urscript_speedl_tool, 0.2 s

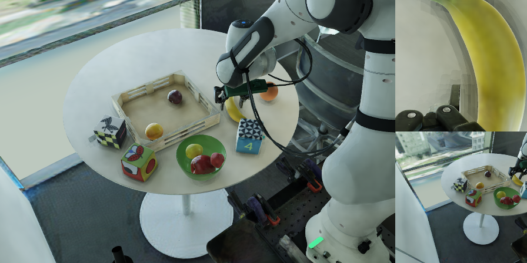R 125 852 841, -3 100 -1, -98 -3 -20, 69. Camera 879, 0 76 64, 100 0 0

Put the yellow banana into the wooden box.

speedl(in_tool([0.002, 0.001, -0.001, 0.00, 0.00, 0.00]), a=5)
rq_move(52)
